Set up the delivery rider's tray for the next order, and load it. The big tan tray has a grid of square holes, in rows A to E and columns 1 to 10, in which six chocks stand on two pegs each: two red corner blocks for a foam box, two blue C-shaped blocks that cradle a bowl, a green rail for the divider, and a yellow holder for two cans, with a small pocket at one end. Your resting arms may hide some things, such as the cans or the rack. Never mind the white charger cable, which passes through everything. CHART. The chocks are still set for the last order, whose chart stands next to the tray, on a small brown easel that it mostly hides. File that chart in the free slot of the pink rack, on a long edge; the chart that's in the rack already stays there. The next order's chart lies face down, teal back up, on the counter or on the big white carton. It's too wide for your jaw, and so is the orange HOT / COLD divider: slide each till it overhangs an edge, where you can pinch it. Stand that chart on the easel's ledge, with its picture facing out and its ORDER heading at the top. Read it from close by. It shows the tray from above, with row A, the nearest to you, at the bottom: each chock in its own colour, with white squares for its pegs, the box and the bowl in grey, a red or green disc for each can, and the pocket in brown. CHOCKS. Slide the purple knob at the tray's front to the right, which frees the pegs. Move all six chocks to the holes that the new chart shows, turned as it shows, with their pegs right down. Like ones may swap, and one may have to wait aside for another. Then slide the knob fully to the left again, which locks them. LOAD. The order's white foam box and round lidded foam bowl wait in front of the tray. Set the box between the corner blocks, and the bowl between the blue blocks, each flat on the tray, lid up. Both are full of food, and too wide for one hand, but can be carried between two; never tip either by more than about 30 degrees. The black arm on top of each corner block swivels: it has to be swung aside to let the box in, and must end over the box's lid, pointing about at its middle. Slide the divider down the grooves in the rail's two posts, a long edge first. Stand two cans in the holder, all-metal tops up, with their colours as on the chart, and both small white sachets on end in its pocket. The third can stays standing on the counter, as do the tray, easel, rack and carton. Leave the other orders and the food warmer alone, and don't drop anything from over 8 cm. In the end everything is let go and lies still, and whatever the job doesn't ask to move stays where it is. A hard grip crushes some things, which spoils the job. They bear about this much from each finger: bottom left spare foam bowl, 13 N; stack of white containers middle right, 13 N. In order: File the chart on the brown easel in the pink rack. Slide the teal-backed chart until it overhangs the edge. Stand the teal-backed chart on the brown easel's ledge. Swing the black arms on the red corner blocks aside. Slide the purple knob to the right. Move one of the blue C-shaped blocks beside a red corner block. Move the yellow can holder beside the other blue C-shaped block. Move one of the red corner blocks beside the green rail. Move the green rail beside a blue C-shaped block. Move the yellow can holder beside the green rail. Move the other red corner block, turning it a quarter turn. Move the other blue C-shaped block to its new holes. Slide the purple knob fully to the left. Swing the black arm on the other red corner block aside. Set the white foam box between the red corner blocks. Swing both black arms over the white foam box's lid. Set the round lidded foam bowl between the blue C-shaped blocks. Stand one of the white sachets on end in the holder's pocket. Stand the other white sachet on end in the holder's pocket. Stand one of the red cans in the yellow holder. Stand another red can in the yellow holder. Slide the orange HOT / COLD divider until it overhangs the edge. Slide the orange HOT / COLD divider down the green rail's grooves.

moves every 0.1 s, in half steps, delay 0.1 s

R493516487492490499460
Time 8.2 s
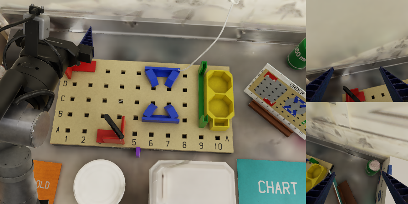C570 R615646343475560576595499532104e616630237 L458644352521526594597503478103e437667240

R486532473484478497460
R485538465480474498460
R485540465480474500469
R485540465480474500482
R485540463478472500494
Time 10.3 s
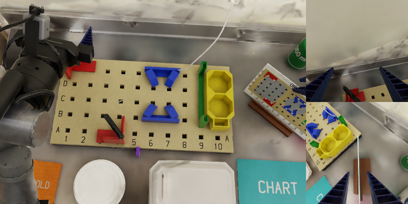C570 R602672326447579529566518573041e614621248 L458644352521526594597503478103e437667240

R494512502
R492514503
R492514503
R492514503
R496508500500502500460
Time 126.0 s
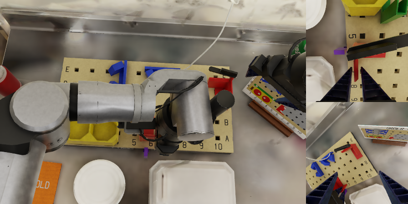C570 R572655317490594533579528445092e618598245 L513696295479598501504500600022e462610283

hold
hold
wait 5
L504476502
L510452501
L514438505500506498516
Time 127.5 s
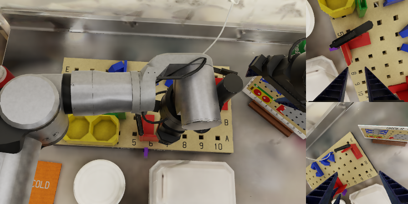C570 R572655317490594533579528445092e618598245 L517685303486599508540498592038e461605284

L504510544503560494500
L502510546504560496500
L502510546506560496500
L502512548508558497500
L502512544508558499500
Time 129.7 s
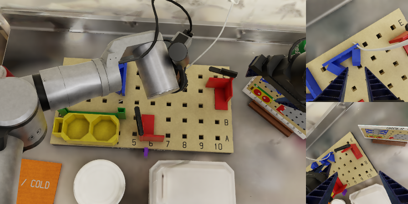C570 R572655317490594533579528445092e618598245 L521692338523591535584500446038e452612284

L505532510
L500518506
L502514504
L502514506
L502516506
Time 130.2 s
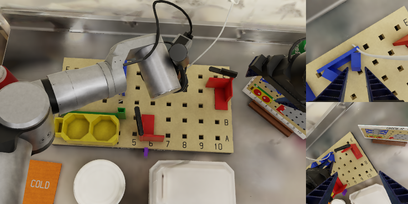C570 R572655317490594533579528445092e618598245 L522698340523591535584499446038e455615284

L500516506
L502516506
L500514506
L500510504
L500506502500500502462
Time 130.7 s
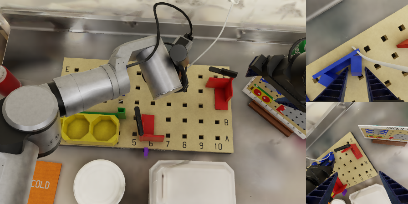C570 R572655317490594533579528445092e618598245 L523701341522591535585500447038e457617283

L502502500500500502462
L500500500500500502477
L500500500500500500479
L500500500500500500479
L500500500500500500479
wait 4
L502488502
L504476504
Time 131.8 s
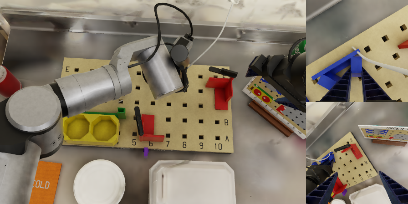C570 R572655317490594533579528445092e618598245 L523701341521591535585500447022e458616283

L504464504
L502458504
L500450502
L498442502500496500490
L464446507500474500490
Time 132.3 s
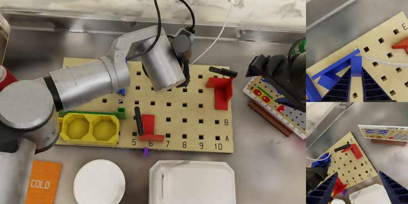C570 R572655317490594533579528445092e618598245 L522691342520592534585501448022e455611284

L433452514502454498490
L407472516502442500490
L401490512500436500490
L397496512500434502490e464510499
L395498515500434502490e468516497
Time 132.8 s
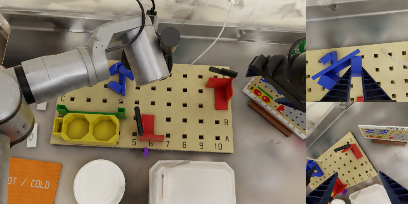C570 R572655317490594533579528445092e618598245 L499684346499591541600501501022e446606285

L401498512500434498490
L397496516502434500490
L395496517502434500490
L393498515500432500490
L393512515500432500490
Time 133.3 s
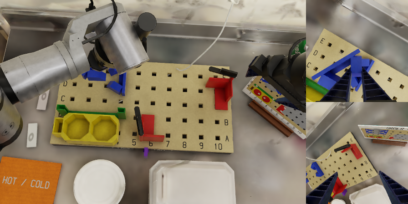C570 R572655317490594533579528445092e618598245 L472684349476591533581500559022e441609284

L397524514500432500490
L426544508500452500490
L454554504500472500490e514540497
L480536500498488500490
L496512498
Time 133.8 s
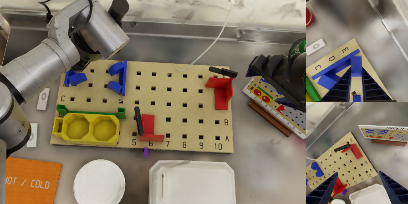C570 R572655317490594533579528445092e618598245 L455693351465591522554500584022e443613284

hold
hold
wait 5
L500508498
L500514494
L500518494
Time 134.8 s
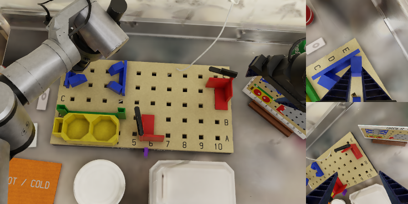C570 R572655317490594533579528445092e618598245 L456694351466591522553500585022e444615284

L496518496
L496520496
L496522494
L498516496
L498518494
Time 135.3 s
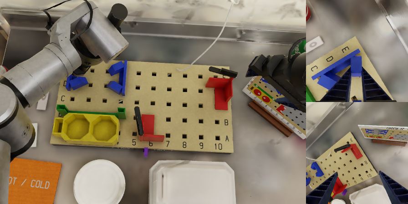C570 R572655317490594533579528445092e618598245 L456697351466591522554499584022e444617283

L498520496
L498522496
L498520498
L498518498
L498512498
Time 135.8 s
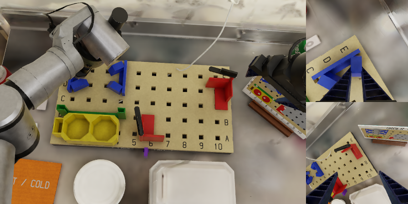C570 R572655317490594533579528445092e618598245 L456701351465591522553500585022e445618283

L498506498
L498504498
L498504498
L498504498
L498504498
L498504498
L498504498
L498504498
L498504498
L498504498
L498504498
L498504498
L498504498500500500517
L498504498500500500517
L498504498500500500514
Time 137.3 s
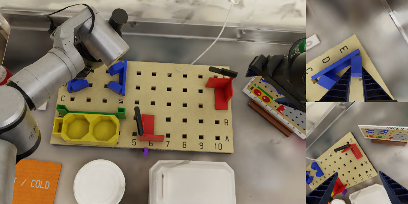C570 R572655317490594533579528445092e618598245 L456702351466591522554500584036e445619283

hold
hold
hold
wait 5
R477512490500494496460 L508476495
R454524478500490494460 L515452489
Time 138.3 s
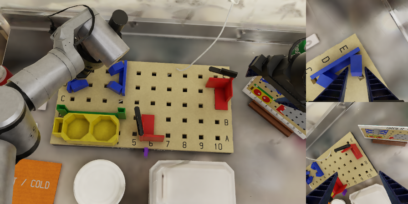C570 R571656317491594533579527446079e617599247 L455701350465591521553500585038e443617283

R425538464497482492460 L525438484500500496500
R414544457499478490462 L535436481497502488500
R406546454499476488475 L516442473494502476500
R408546453499478488490 L499450464491498467500
R406546454499478490500 L482454457491498463500
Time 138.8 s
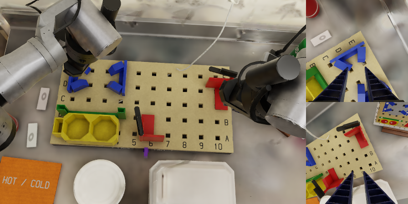C570 R550667307494595531589519459023e610605256 L455686343477596516550497586038e430610281

R408548453497476488500 L482452457495500460500
R408548453497476488500 L470442456503500462500
R410546453497478490500 L464436451507500463500
R410546453497478490500 L456432447514504473500
R410546455499478488500 L453432446518508480500
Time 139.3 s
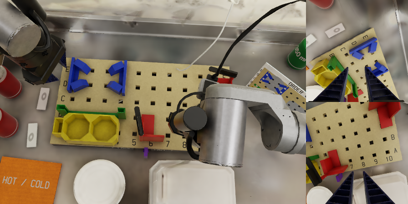C570 R526679295497596528597510478023e591613269 L444671331507598519546480587038e402603265

R412546457499478488500e401508540 L457432437519514492500
R412548457497478488500e398500534 L455434435520516502500e440444399
R429540468497482490500 L471446442517518507500e461448417
R442532473499486492500 L480456451513516509500
R471516488500492496500 L498476474506510503500
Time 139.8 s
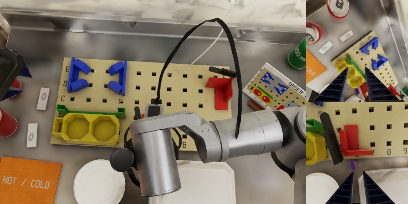C570 R505690284501597526600501494023e570617277 L432656316508594533556469576038e387591244

R492504497e490490503 L507492493
Re500486502 L512500499
L512500499
L512500499
L508500499
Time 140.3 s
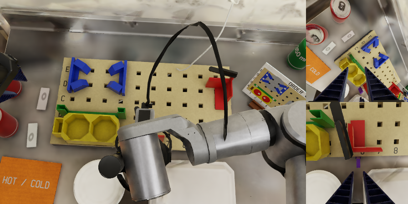C570 R504691284501597525600500496023e567616278 L432655315508594533558468575038e386588240

L504498502
hold
hold
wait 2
R500520506
R501542510
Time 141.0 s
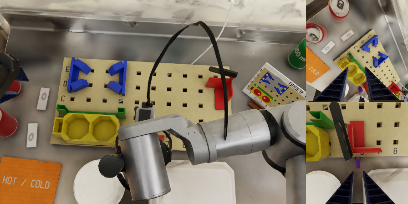C570 R504692285501597526600501496023e567617277 L433655315509594533558468575038e386588241

R503554508
R500550506
R500532502
R488514499
R476506498
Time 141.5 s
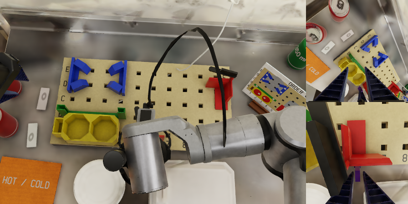C570 R504701287501597526600500495023e566621276 L433655316509594533558468575038e386588241

R474504500
R476500500
R480500500
R488500499
R488500499
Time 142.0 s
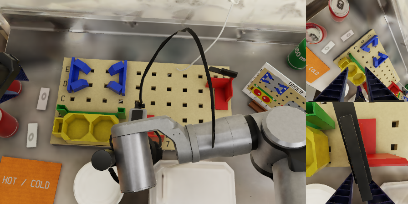C570 R500702287501597526600500495023e561622277 L433655316509594533558468575038e386588241

R484498497
R480498498
R482498499
R490498499
R492498499
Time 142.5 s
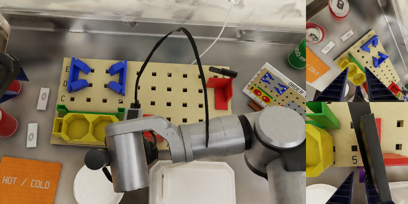C570 R497702287502597525600499495023e559622277 L433655316509594533558468575038e386588241

R492498499
R492498499
R492498499
R492498499
R492498499
R492498499
R494498498
R494498498
R494498498
R494498498
R494498498
R500498498
R506498498
R505476492
R505454486
R503434490500502500477
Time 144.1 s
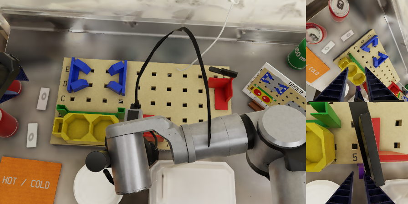C570 R497697285501597525600500496023e560619277 L433655316509594533558468575038e386588241

R503424494500502500477
R501412514500510504490e511436511
R499404532499518510500e517428509
R496420552497526514500
R495444559493530517500
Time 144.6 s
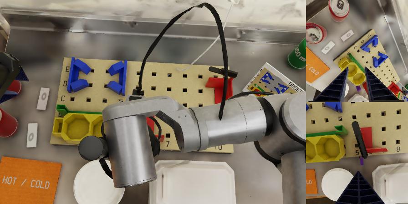C570 R495676290496597523599508485000e562608279 L433655316509594533558468575038e386588241

R495466559491534517500
R493476559491534515500
R496508548489528513500e510500499
R499534540491524511500e510514497
R510552521494514502500
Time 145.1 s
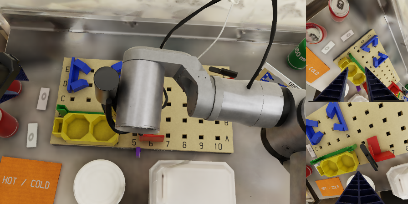C570 R492673303487597518589519460000e565606279 L433655316509594533558468575038e386588241

R508558503
R506538496
R508514497
R506504500
R506504498
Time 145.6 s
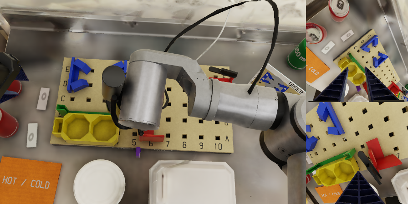C570 R493680304488598517589518457000e566610279 L433655316509594533558468575038e386588241

R506504498
R506504498
R506504500
R504502500
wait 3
R516500505
R533500507
R537500511
R533500511
R534500501
R533500485
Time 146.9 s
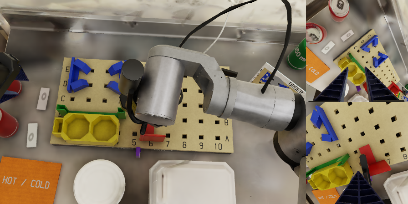C570 R502680306488598517589518457000e573610278 L433655316509594533558468575038e386588241

R522500474
R514500473
R510500477
R507500487
R503502488
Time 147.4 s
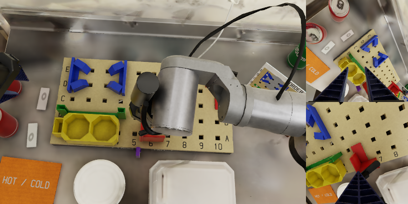C570 R506680301488598517589518457000e578610276 L433655316509594533558468575038e386588241

R503502486
R503500482
R503500482
R501500484
R501502488
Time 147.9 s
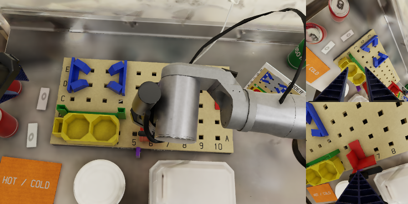C570 R507680297488598517588518457000e580610276 L433655316509594533558468575038e386588241

R502502494
hold
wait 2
R498476502 L523516490494494495492
R498454506 L547530482487488491492
R508444503495508508530 L572544470481486488495
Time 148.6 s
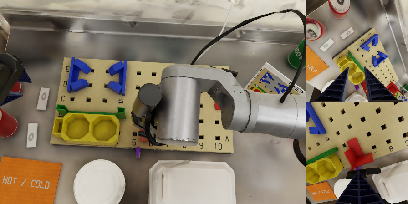C570 R507676296488598516589517457000e582609275 L437657314511595529552469579031e387591244

R521448492487514513530 L585550465479484484500
R531474483483518517521 L589554457479484486500
R534496477482520520500 L586552453479482488500
R540510473477524518500 L588550447479484488500
R540510475479524518500 L584550445479486490500
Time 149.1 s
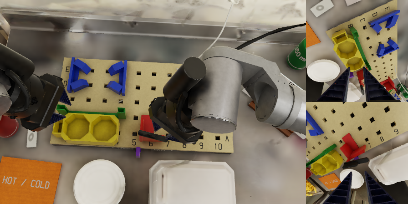C570 R515671291476597503577521440029e594609269 L460670303520597513533480592030e392602254

R542512474481526518500 L584548443479488492500
R546514472481526516500 L583546441481488491500e531560534
R550514470481526514500 L581546435481488491500e532562527
R552514470481528514500 L579546431479486492500
R556516467483530511500e558508427 L577546430479488494500
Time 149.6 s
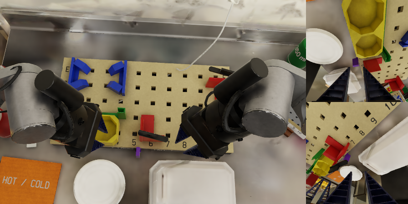C570 R528675283462592493557517420029e611611254 L482682288527596499519495598030e400616263

R559516465483530509500e554500423 L576546428479490494500
R563516461483530509500 L574546424480490496500
R569518460482530505500 L572546422482488495500
R572520454482530501500 L559538431484492495500
R574520452484532499500 L545530442486494497500
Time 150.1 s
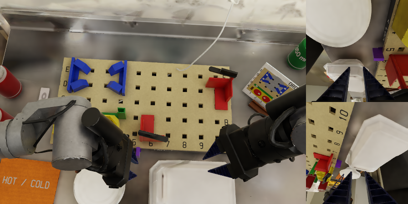C570 R545679273454588490532505405029e623606234 L500693270533593486509512599030e409628267

R578526445482530497500 L524518472494496498500
R579530441482528495500 L505506490e506516496
R576542444483526493500 Le502510496
R572554444483522491500
R547558460487514493500
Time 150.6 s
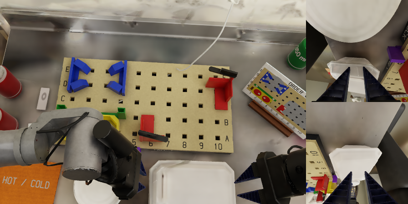C570 R565689258455588487508489401029e627594220 L503695266534593484507514599030e412633267

R528558478494508495500
R507534493
R502510500
R500500506
R500500506
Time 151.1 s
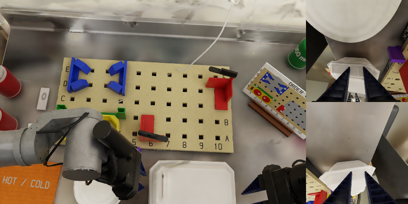C570 R568696255456589486504486401029e627596219 L503695266534593484507514599030e412633266

R498500504
R498500504
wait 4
R492520499 L506524498
R488538497 L512542495
R487530493 L507534491
R491524493 L506526496
R492524495 L506528498
R491524493 L506528496
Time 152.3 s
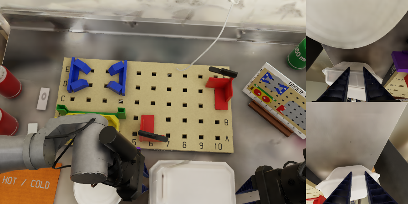C570 R566703255457589486504487401029e627602220 L506703266534593484508514599030e414637265

R494520495 L504522498
R496516494 L504518498
R492508495 L506510498
R488502495498500502500 L512502497
R490498497 L508500499
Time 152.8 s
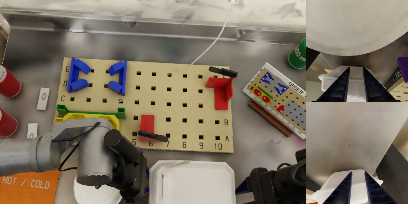C570 R564707254456589486504487401029e627605221 L507706265533593484507514599030e416639265

R490498497 L508498499500500498500
R486498497 L512496499
R486496497 L512496499
R486496497 L512496499
R488496495 L510496499
